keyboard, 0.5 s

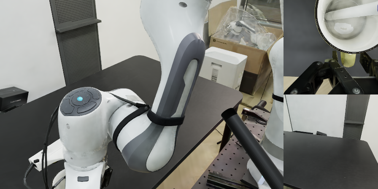R -133 575 375, -10 99 10, 63 -1 78, 45. Camera 624, 0 54 84, 100 0 0

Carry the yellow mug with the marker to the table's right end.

> a1 f7 w1
